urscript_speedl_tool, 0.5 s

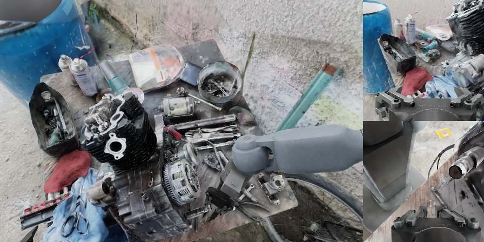R 82 878 134, -34 85 -41, -84 -8 53, 17. L -398 666 95, 18 59 79, 98 -2 -20, 103. Camera 901, 0 87 49, 100 0 0

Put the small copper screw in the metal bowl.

speedl(in_tool([0.002, 0.000, 0.015, 0.00, 0.00, 0.00]), a=5) # right
rq_move(216) # right
speedl(in_tool([0.000, 0.000, 0.000, 0.00, 0.00, 0.00]), a=5) # left
rq_move(0) # left
